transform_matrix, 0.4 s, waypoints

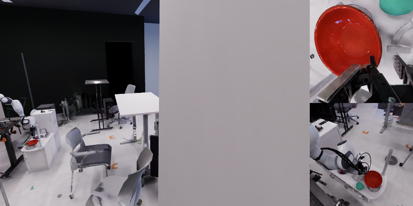R 620 -43 105, 9 -37 -92, -23 89 -38, 34. Camera 1980 -2633 1281, 22 94 -26, 97 -23 0
matrix: -0.968 -0.234 0.093 0.620 -0.251 0.895 -0.370 -0.043 0.003 -0.381 -0.925 0.105; gripper: 0.034

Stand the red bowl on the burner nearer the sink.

matrix: -0.968 -0.231 0.094 0.619 -0.249 0.895 -0.369 -0.061 0.002 -0.381 -0.925 0.062
